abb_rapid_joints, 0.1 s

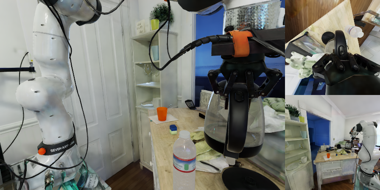R joints -40 11 -30 -103 21 112 -92, 547 277 276, -6 21 -98, -97 -26 1, 40. Camera 615 -129 385, -69 70 -21, 72 69 -5
MoveAbsJ [-40.0,11.0,-30.3,-102.8,20.7,111.7,-91.9], vmax, fine, tool0;
g_MoveTo 39.5;

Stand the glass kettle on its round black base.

MoveAbsJ [-41.1,13.6,-30.4,-101.0,22.2,112.0,-93.4], vmax, fine, tool0;
g_MoveTo 0.4;
